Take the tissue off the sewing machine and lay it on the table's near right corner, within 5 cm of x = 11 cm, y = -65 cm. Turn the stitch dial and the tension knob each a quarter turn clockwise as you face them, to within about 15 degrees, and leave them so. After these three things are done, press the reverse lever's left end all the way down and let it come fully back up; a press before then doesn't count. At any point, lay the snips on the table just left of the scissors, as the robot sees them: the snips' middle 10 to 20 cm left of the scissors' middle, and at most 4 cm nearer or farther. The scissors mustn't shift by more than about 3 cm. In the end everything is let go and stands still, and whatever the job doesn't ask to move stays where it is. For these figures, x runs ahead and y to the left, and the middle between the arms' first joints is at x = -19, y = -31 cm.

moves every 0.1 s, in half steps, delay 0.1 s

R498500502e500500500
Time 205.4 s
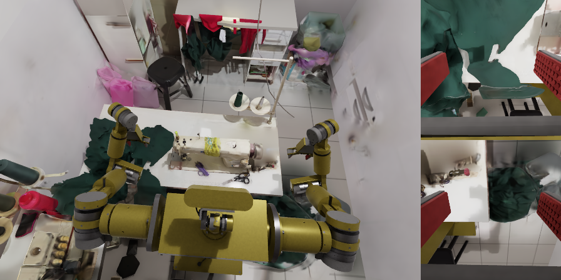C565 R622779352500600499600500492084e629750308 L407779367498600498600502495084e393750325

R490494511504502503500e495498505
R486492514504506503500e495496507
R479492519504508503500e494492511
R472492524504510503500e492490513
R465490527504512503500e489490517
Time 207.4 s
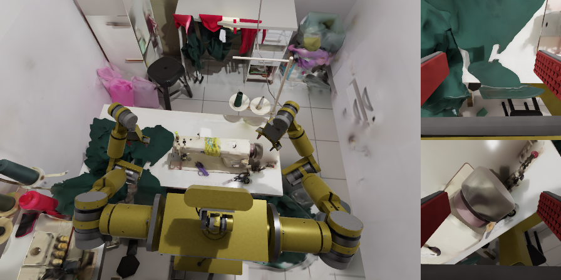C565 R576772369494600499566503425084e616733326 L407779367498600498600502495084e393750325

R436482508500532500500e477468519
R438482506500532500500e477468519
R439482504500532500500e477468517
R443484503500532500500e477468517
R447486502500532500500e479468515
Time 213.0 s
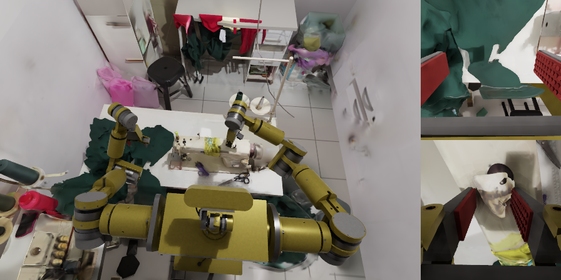C565 R533776372500600499458499409037e593711334 L407779367498600498600502495084e393750325

R500500500500500500495
R500500500500500500494
R500500500500500500494
R500500500500500500495
R500500500500500500494
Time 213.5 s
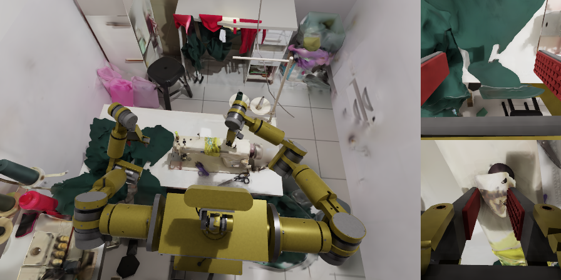C565 R533776373500600500457500409027e593711334 L407779367498600498600502495084e393750325

R500500500500500500494
R500500500500500500495
R500500500500500500494
R500500500500500500494
R498500500500500500495
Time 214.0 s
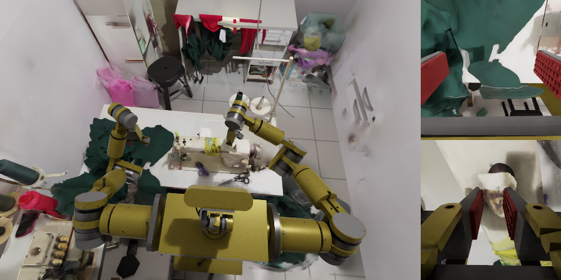C565 R533776373500600500457500410019e593711334 L407779367498600498600502495084e393750325

R500500500500500500495
R500500500500500500495
R500500500500500500495
R500500500500500500507
hold
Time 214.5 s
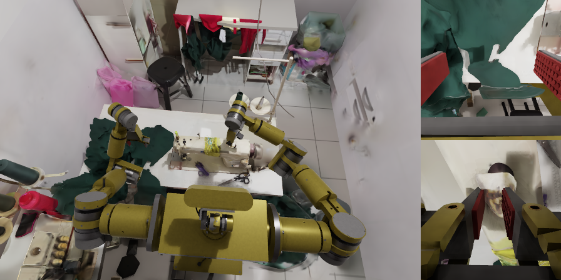C565 R533776372500600500457500409018e593711334 L407779367498600498600502495084e393750325

hold
hold
R502488500
R504476499
R504474501
R504472501
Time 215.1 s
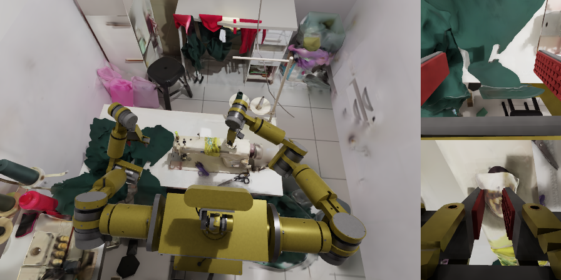C565 R534774372501600499458499409018e593710335 L407779367498600498600502495084e393750325

R502472500
R502472500
R504472501
R502484502
R500494502
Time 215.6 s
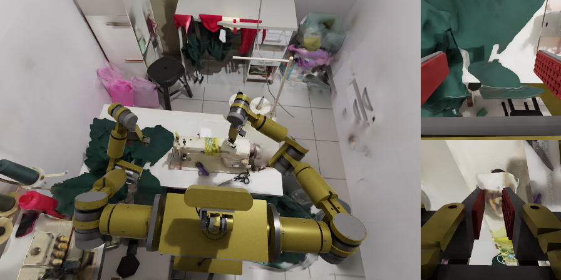C565 R535767372501600499458499409018e593706335 L407779367498600498600502495084e393750325

hold
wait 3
R502500500500498500500e500506500
R508502501504490501500e503520496
R516500503508480501500e507540493
R525500506510474504500e508558487
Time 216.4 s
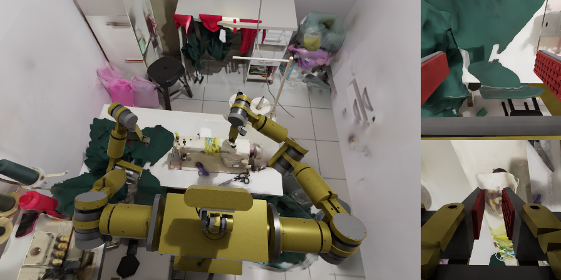C565 R536766372500600501463501407018e593709335 L407779367498600498600502495084e393750325

R539500508512474504500e511572480
R558502507514476502500e512582474
R576504508514480502500e514588466
R591510498512486502500e513592457
R611514489512496502500e512590451
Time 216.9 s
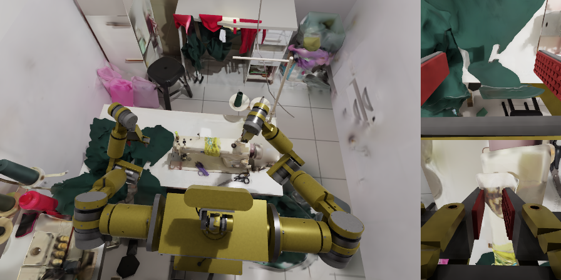C565 R551765375497599514486513402018e596728328 L407779367498600498600502495084e393750325

R620522473508502499500e513584445
R620532460502506498500e511576445
R613532451500508498500e508564449
R596532446498510500500e508554453
R574526453496508497500e506538464
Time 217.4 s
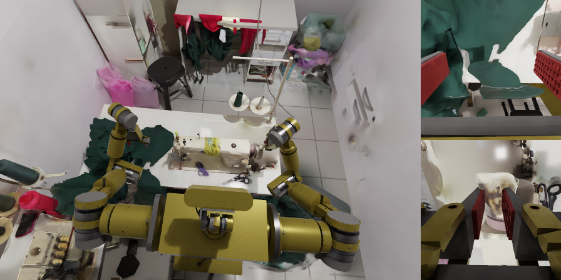C565 R582771366498598519484519403018e599748315 L407779367498600498600502495084e393750325

R541516470498504500500e501522478
R514506486e500508490
R505502495
hold
hold
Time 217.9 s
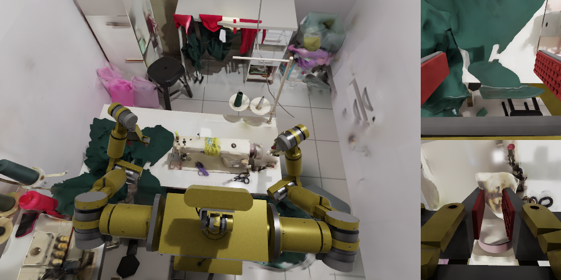C565 R589774361499598518481518403018e600753310 L407779367498600498600502495084e393750325

hold
R502510498500500498500e499506494
R505532495499498494500e500520478
R508560487500492490500e499538457
R511586480498488486500e499554433
R516606466497484481500e498562413
R521614455498478477500e499564392
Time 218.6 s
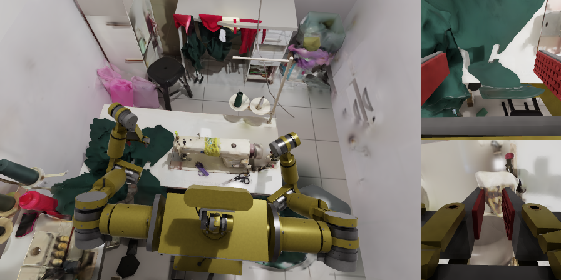C565 R592788358507598519490519402018e600761298 L407779367498600498600502495084e393750325

R522616441498472473500e498560376
R519608432498466471500e497552364
R516596424497462469500e496540362
R511582421497460471500e496526362
R504564422496460473500e495514370
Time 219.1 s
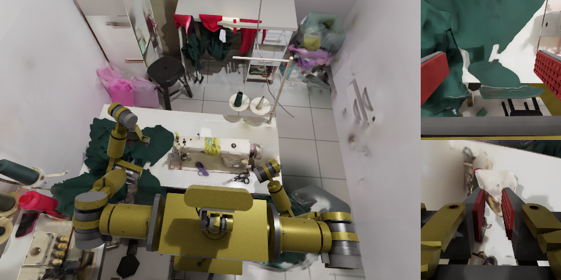C565 R597815343525593525527518405017e599775266 L407779367498600498600502495084e393750325

R498546427494462475500e494502384
R492532438495468481500e495496404
R493518456498476486500e498494427
R495510471497486491500e499494457
R498506486e501498484
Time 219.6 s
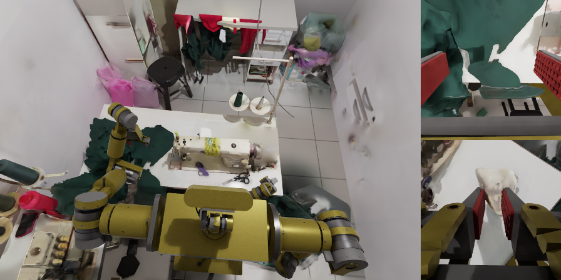C565 R595824329534589531556508418017e598775240 L407779367498600498600502495084e393750325

hold
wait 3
R500512500500500500506
R500524500
R502524498
R502512498500500500523
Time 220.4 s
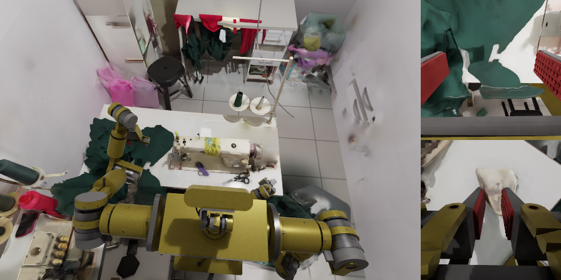C565 R595827328534589532558507419017e599775238 L407779367498600498600502495084e393750325

R500502498500500500523e512502504
R500500500500500500518e512502504
hold
hold
hold
